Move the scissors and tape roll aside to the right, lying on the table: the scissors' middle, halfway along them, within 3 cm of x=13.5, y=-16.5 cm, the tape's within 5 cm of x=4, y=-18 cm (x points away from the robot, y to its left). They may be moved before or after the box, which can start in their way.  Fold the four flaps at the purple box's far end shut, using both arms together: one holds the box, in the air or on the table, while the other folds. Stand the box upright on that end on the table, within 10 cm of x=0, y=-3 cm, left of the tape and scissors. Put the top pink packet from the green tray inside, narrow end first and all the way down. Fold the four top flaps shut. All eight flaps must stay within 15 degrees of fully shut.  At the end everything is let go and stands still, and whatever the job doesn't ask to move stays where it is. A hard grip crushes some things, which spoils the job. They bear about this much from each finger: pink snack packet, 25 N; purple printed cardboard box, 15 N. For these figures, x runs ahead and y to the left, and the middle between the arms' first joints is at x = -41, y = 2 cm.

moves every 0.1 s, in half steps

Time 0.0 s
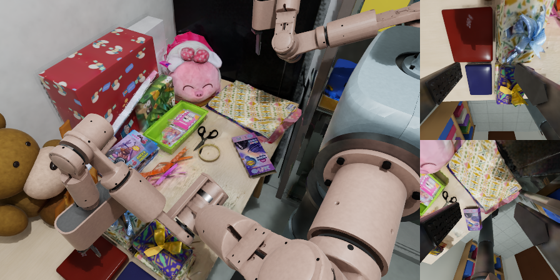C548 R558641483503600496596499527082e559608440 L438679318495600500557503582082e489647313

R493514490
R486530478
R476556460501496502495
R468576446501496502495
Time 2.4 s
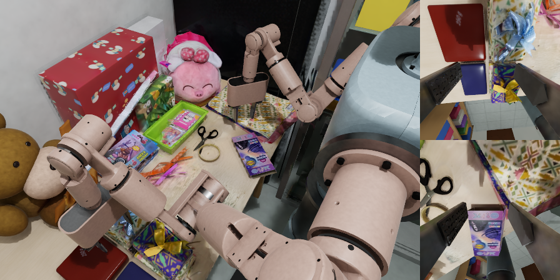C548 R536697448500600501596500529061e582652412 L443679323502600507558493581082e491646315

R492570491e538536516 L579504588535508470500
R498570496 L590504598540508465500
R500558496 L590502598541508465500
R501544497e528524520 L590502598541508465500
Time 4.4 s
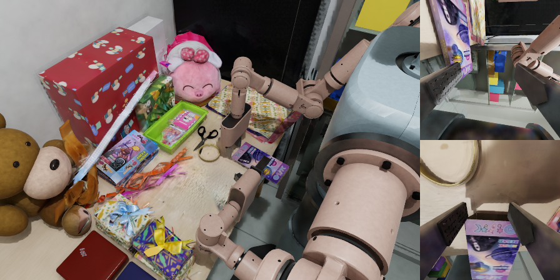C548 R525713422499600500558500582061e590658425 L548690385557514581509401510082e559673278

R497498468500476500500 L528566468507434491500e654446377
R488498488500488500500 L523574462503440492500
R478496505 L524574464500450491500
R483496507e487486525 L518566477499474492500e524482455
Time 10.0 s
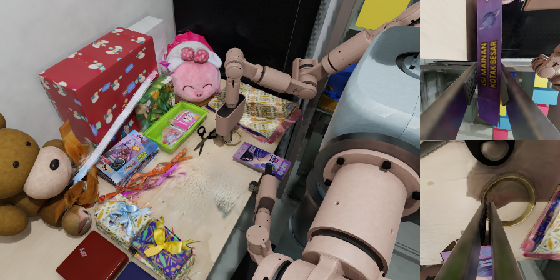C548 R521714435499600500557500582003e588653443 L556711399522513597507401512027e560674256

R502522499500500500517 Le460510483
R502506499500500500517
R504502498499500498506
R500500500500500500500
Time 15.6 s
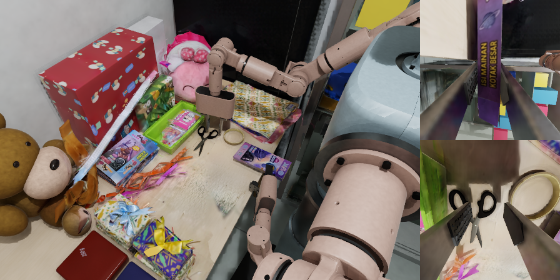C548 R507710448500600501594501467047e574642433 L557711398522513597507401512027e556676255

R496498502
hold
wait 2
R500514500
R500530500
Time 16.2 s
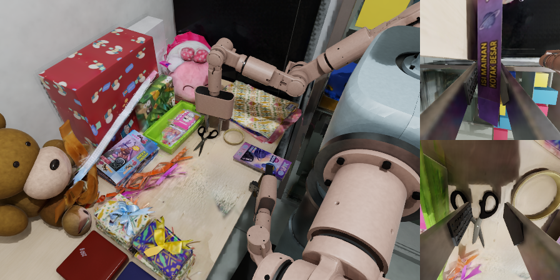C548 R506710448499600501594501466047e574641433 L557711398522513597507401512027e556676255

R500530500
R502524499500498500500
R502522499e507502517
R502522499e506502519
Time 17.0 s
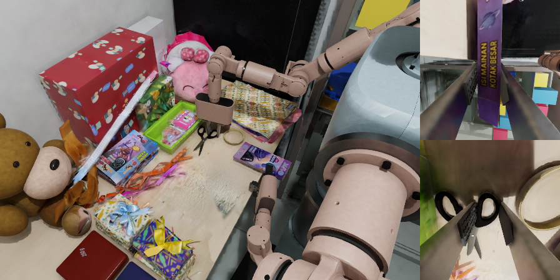C548 R506718448499600501594501467033e575643435 L557711398522513597507401512027e556676255

R500500500500500500492
R500500500500500500492
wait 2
R506484498
R509466496
R522474525500514500490
R534486553500528500490
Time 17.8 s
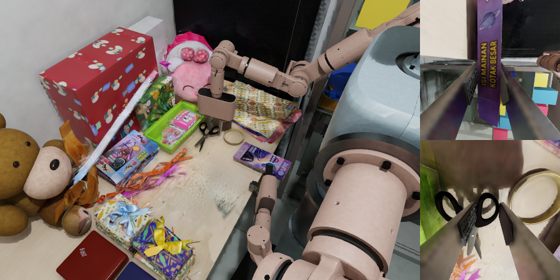C548 R509713450499600501592501461033e577644436 L557711398522513597507401512027e556676255

R541498565500534500490
R539502566500534500490
R525512544499520498490e516510528
R510520524499510498490e511504519
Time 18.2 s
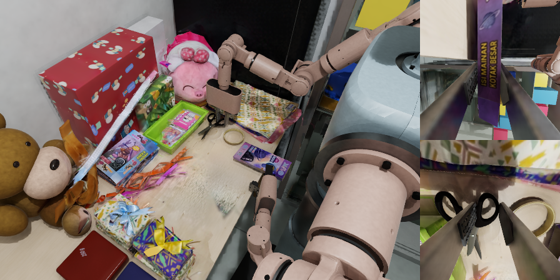C548 R516714461500600501583500444033e581648442 L557711398522513597507401512027e556676255

R503524512
R499524507
R498514501
hold
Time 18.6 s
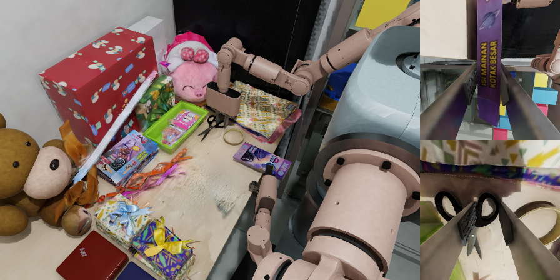C548 R515717462500600501582500443033e581648442 L557711398522513597507401512027e556676255

R500500500500500500514
R500500500500500500510
hold
hold
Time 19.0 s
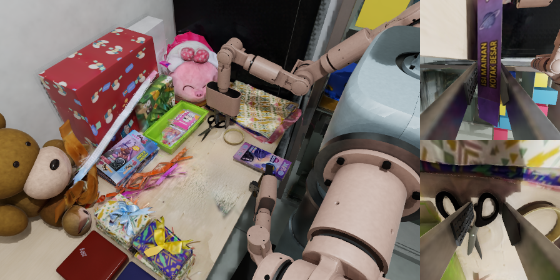C548 R515717462500600501582500443043e581648442 L557711398522513597507401512027e556675255

hold
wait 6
R500480500 L498482501
R500460500 L498464501
R496434500499496503500 L493448503501500506500
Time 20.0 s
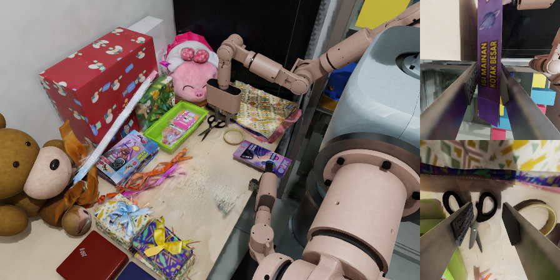C548 R516712462500600500582500443043e580646443 L556707398522514597507401513027e557675254

R492414497497494503500 L485442506501500508500e504498494
R485396491491486504491 L468450512505500533500e493502499
R480386485485480505491 L455462513508502558500
R478382485483480507490 L445472515507500562500
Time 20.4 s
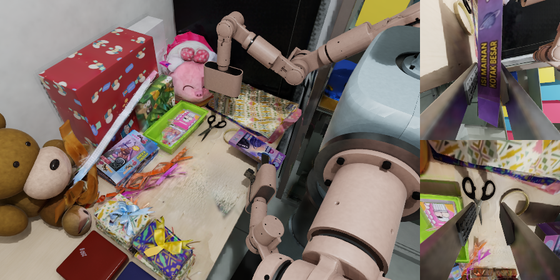C548 R513691459498600492588498453033e575638447 L549698401519516597534406509027e557675254

R478380484483478507493 L444472518507500562500
R477380482485478505490 L441474515509500561500e465510504
R476382480485478505492 L440476513509500561500e452512499
R473390462482476508489 L433478507507500562500
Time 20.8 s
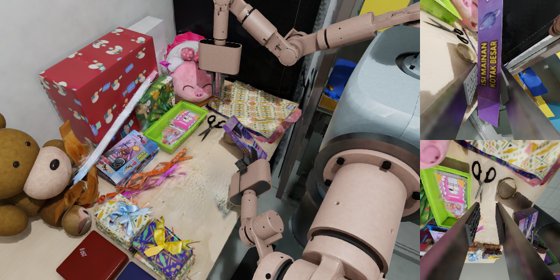C548 R509667455497598479595497469020e568622451 L536692404511517598572431504027e550677255

R467396444480474509491 L424476505506500560500
R462422423481474506491 L418480501508500558500
R459442405481474506494 L416482497508500558500e417506486
R458460394481474506500 L414484493506500559500
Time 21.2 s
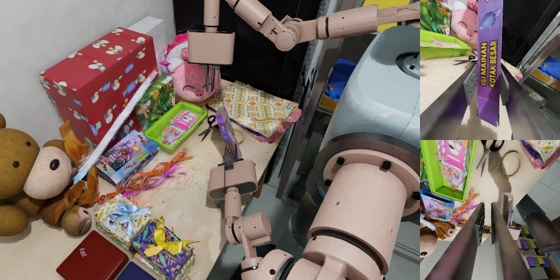C548 R502654441498594467599497486008e562609448 L521688404504515599593462502027e539678254

R460470393483476507500 L414484493506500560500
R472482421489482505492 L433488496507500547500
R481488445492488501492 L449490498504500535500
R490492472496494500500 L473494499502500519500
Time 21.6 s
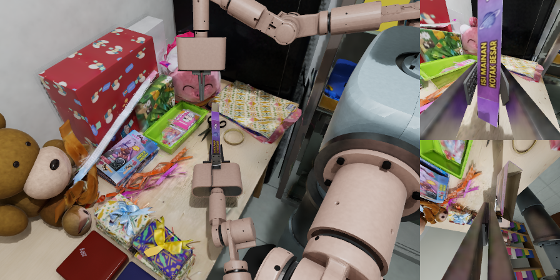C548 R495649423500590457600500500000e558600442 L507685403499511599600498501027e526678252

R497494493 L491498500
hold
hold
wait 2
R506512519
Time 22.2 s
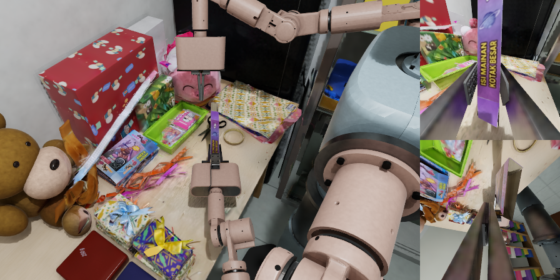C548 R495649423500590457600500501000e559599442 L506685403499511599600499501027e525678252

R513524536
R523542562
R530554579501500502500
R542562571e529572542
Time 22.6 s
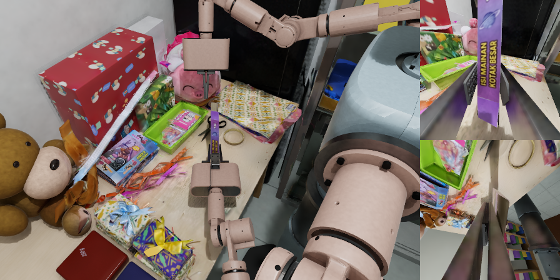C548 R500657436499590457600501501000e562607448 L506685403499511599600499501027e525678252

R547564554
R538552523
R530540498
R511520471
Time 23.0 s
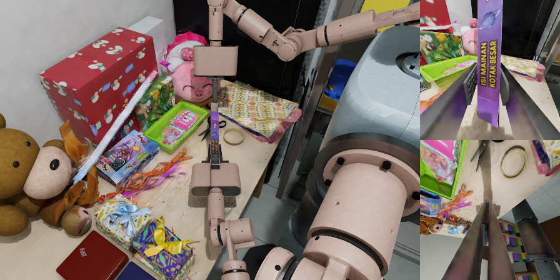C548 R507666440499591458600501501000e566619451 L506685403499511599600499501027e525678252

R496506456
R496496450
R499494448
R502496454
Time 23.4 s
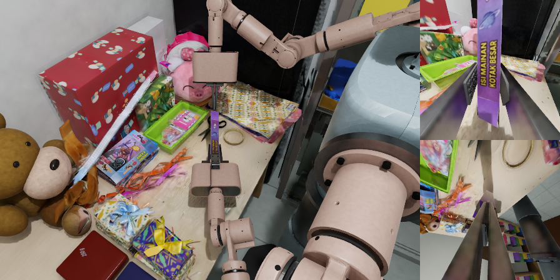C548 R506666430499591458600501501000e565622445 L506685403499511599600500501027e525678252

R502498455
R503480471
R501464487e495482509
R499440478e490468507
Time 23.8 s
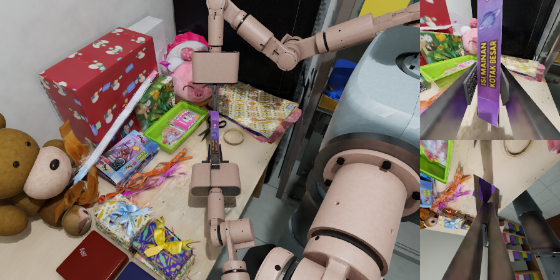C548 R506662424499590457600501501000e565622442 L506685403499511599600499501027e525678252

R500422465
R496430441
R495446422
R495474417
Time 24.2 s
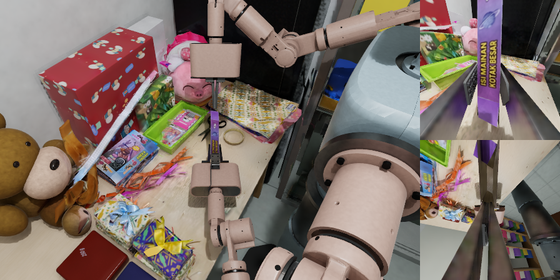C548 R506648411499590457600501500000e561616437 L506685403499511599600499501027e525678252

R493494423e495500469
R499516463e506514504
R508530508
R510536528
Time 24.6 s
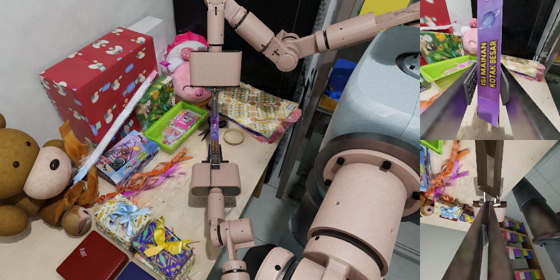C548 R506652406499590457600501501000e562618435 L506685403499511599600499501027e525678252

R510536533
R505534533
R500532530e515512539
R497530529e513506540
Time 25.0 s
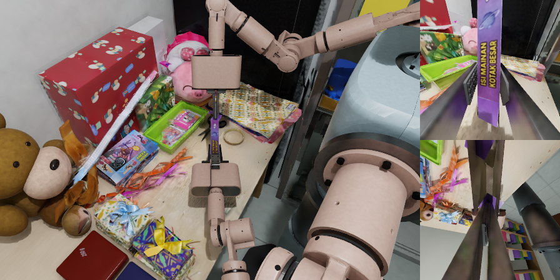C548 R507658412499590457600501501000e564622441 L506685403499511599600499501027e525678252

R500528530
R500502530
R498478531
R499464533
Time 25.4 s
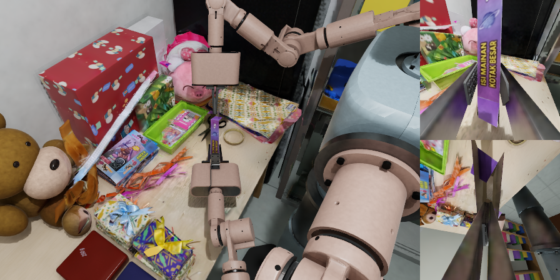C548 R506657418499590457600501501000e565621446 L506685403499511599600499501027e525678252

R502458536
R529478531
R552500525e528536534
R538528507e527542523
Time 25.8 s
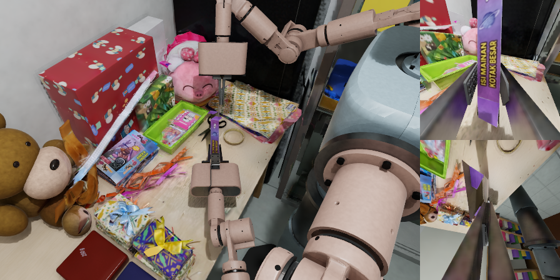C548 R512654423499590457600502501000e567621450 L506685403499511599600499501027e525678252

R514544492
R486536487
R467524488
R465520489
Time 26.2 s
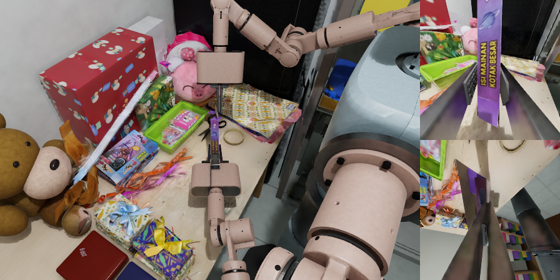C548 R509661421499590457600501501000e568624450 L506685403499511599600499501027e525678252

R471520489
R492496501
R510470513
R491458519
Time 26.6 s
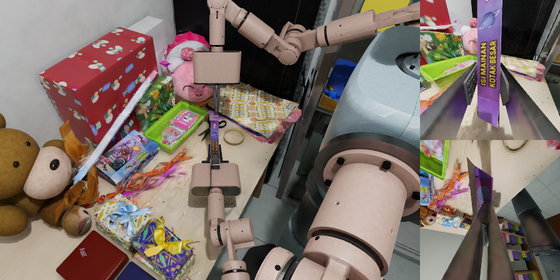C548 R507659422500590457600501501000e566620449 L506685403499511599600499501027e525678252

R468454522
R449480507
R438512492
R475522487
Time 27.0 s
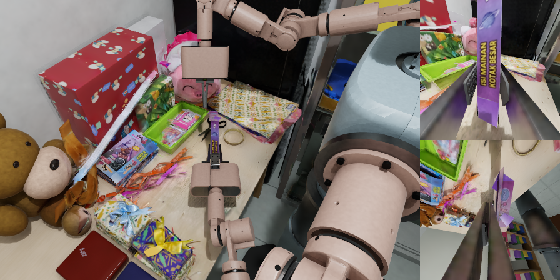C548 R498657424499590457600501501000e563608449 L506685403499511599600499501027e525678252

R518518486
R539522490
R543522493
R538522492
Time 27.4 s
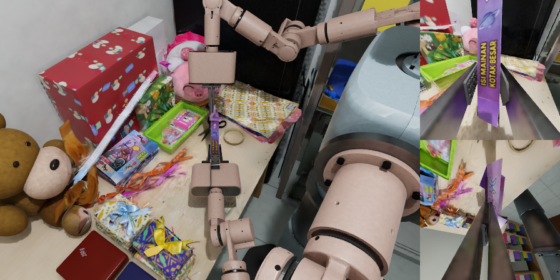C548 R504661421499590457600502501000e566618449 L506685403499511599600500501027e525678252

R531524491
R514498503e508506514
R501474513e497476519
R469452509
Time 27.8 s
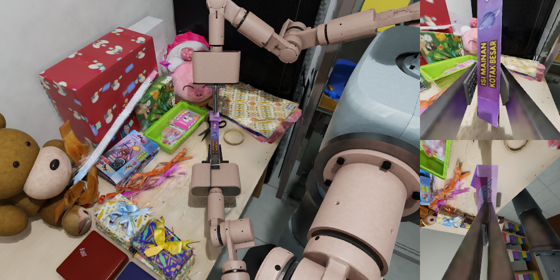C548 R506659422500590457600501501000e566618450 L506685403499511599600499501027e525678252

R443440499
R447444494
R461458495
R480478498
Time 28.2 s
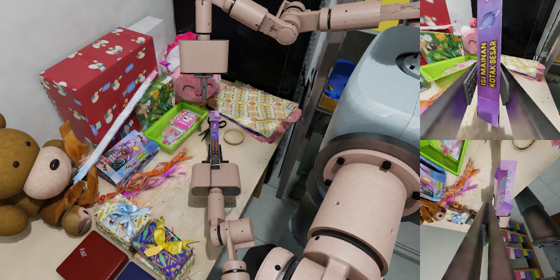C548 R497650421499590457600501501000e561603449 L506685403499511599600499501027e525678252

R493490499
hold
hold
hold
R495504519503508503514 L501500502498502481500
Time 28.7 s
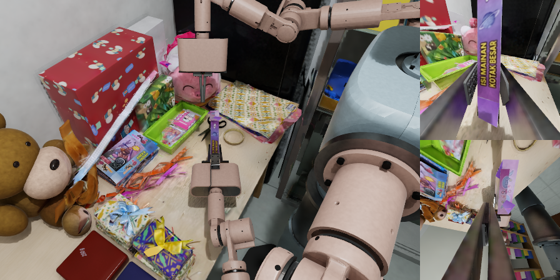C548 R496649422498591458600502500003e561602449 L506685403500512599600497501027e524678252

R489508540508516503510 L502502506496504465500
R484514568511524506521 L505502511492504440500
R478516586513530510517 L506502515489506420500
R475530589516532511525 L505500517488504416500e449492522
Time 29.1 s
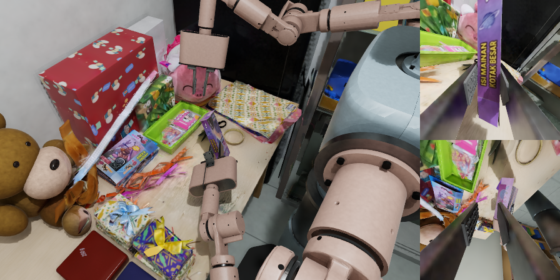C548 R492652435486593466598508482034e564608454 L508686405510516598586449499027e517677255

R474538581516532511519 L506502515483504416500
R472552571516532511520 L507498512480502417500
R471564565515530509514 L507496512477502416500
R471574554515528509518 L511496510474500415500
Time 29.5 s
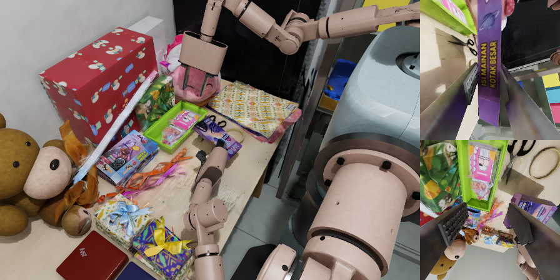C548 R486662450473595482590518462064e569618457 L510687407523521595538408511027e511676261

R470576548513528510514 L508496509472500416500
R478564536509522507513 L512494508469498418500
R485550526508518503508e507536480 L515494504466496421500e509500546
R490526513505510502500e502520484 L516494502462496423500e512498547
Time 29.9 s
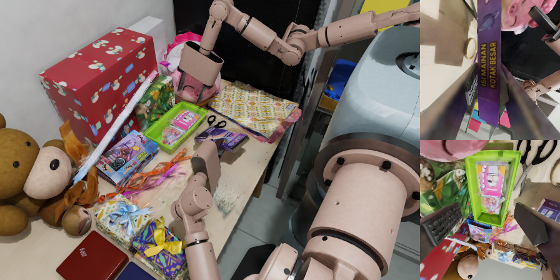C548 R481673458467594493583526450081e572626455 L513687408534525590485407532027e511676268

R498508501 L517492499462496423500
L521492498459494424500
L520492496455494426500
L519490494452492429500
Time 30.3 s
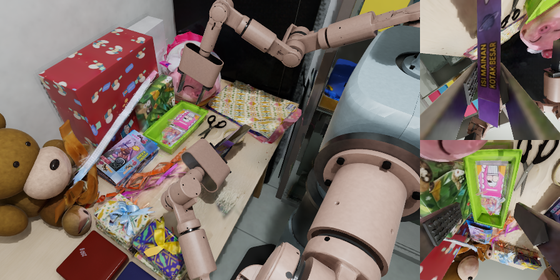C548 R481675458467594494582526449081e572627454 L517686407548530582432454557027e510674277

L521490493448490431500
L519498494459494446500
L515504495468496457500
L507520497483496477500
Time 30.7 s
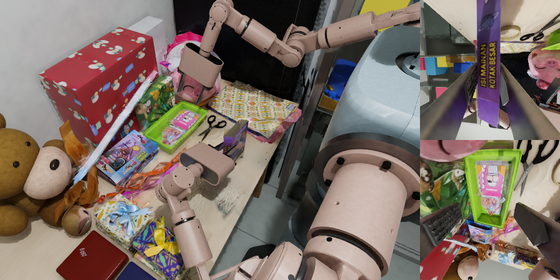C548 R481675458467594494582526449081e572627454 L521687406556533576420499560027e508673282

L502532499
L500528500e489500490
L500518500e483498490
L499510498
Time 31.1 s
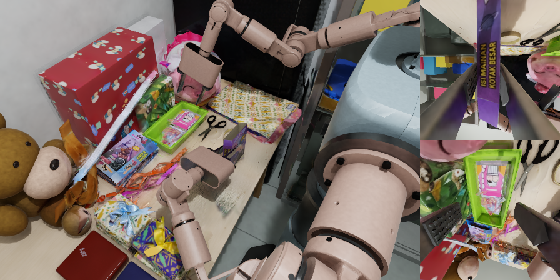C548 R481675457467594494582526449081e572627454 L521691406556532576419501559027e508673281

hold
hold
hold
R496516500
R488530498
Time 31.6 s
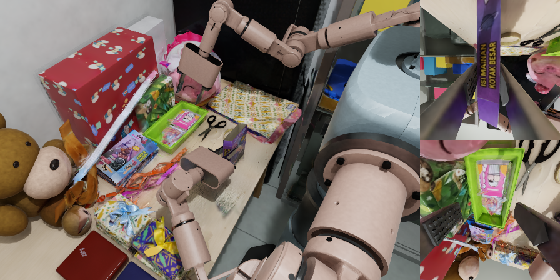C548 R480675458466594494582526449081e572627454 L521691406556532576419501559027e507673281

R481552497
R477566497499500498500
R477574497
R476570495497500497500
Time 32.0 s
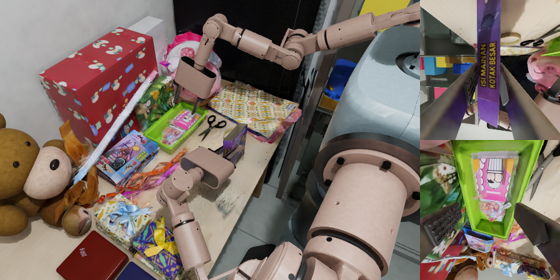C548 R475690457467594493582525449081e570627451 L521691406556532576419501559027e507673281

R481554495
R486540497
R493520499
R499506498
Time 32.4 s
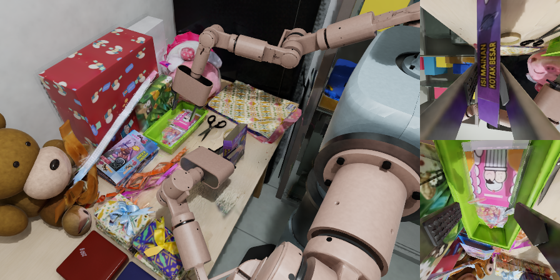C548 R473697457468595492582524448081e568624449 L521691406556532576419501559027e507673281

hold
hold
R499518498499498498500
R499536494498496496500
R501542493
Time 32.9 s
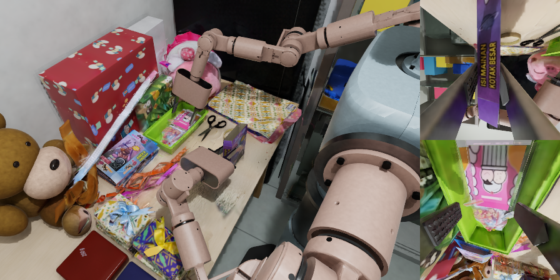C548 R473702457470595492584522450081e567623449 L521691406556532576419501559027e507673281

R501542493
R498538496
R495534498e481456495
R494524501e492484497
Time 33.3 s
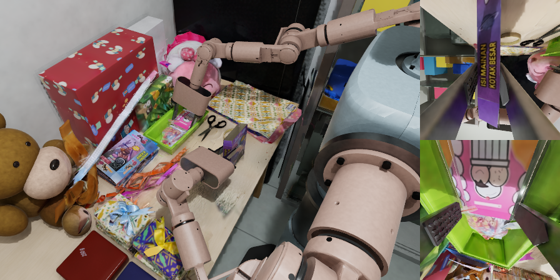C548 R472709456470595492584522450081e567621448 L521691406556532576419501559027e507673281

R492514508504500505500e507526491
R492510497508502514500e546596500
R496504502516500521500
R499502503519498524500
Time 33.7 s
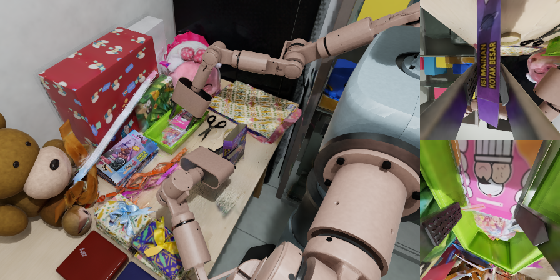C548 R469709456458591499580536452081e574635447 L521691406556532576419501559027e507673281

R498500505520500526500
R496500506521500528500
R496500506523500527500
R513486499513500514500
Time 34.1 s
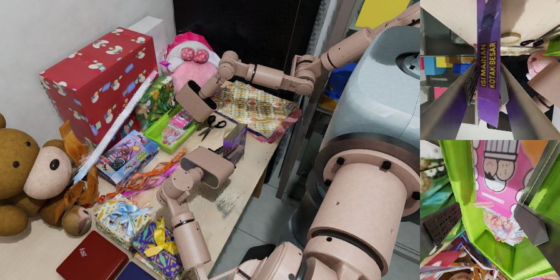C548 R468706457441580511570557458081e585649446 L521691406556532576419501559027e507673281

R527472493
R517470510482498484470
R506470528466494471470
R494462537462496473466
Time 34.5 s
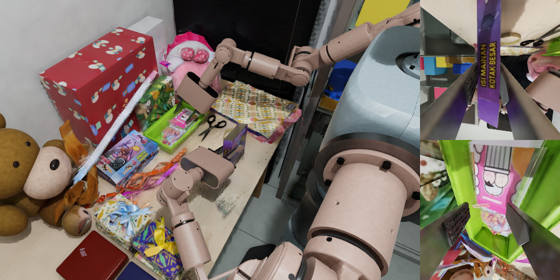C548 R472703459450587501577544455055e581644450 L521691406556532576419501559027e507673281

R492466532466498476475
R495478518481500486489e450416511
R493482503
hold
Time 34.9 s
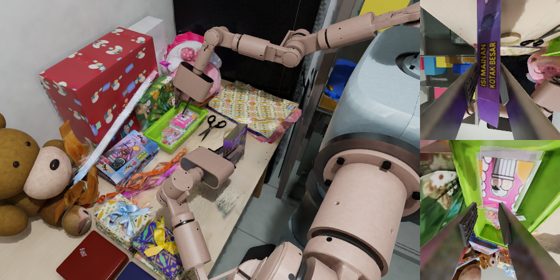C548 R471698464460591487581529449030e571627454 L521691406556532576419501559027e507673281

hold
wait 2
R499512503
R495524504501500502500
R492532506
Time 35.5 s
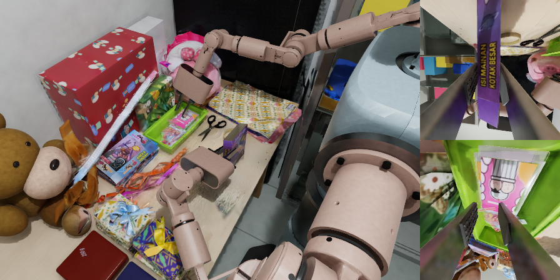C548 R470702464460591487581529450030e571627454 L521691406556532576419501559027e507673281

R492536506501500502500
R494528502
R498520501
R500516500
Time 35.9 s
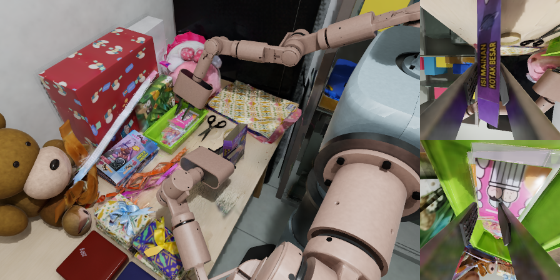C548 R469707465459590487581530450030e570626453 L521691406556532576419501559027e507673281

R500514500
R503508497
R507504495
R511504495
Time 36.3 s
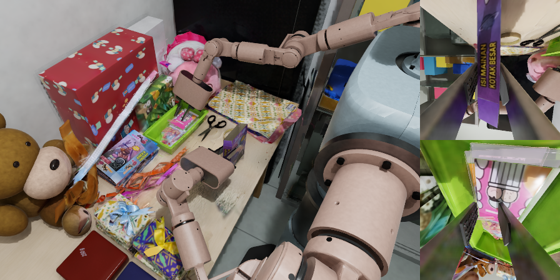C548 R469708464458590488581531450030e570627453 L521691406556532576419501559027e507673281

R511502495
R507504497
R504504498
R502484499
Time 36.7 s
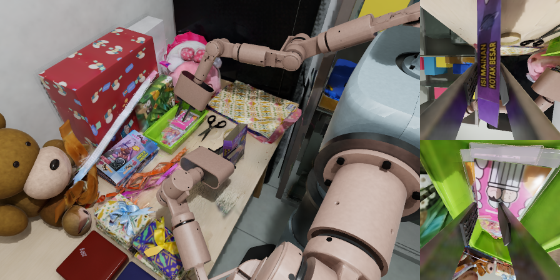C548 R470708463458590487581531450030e572629452 L521691406556532576419501559027e507673281

R503468501
R501456497502500499508
R501448493503500497508
R508448477506500489540
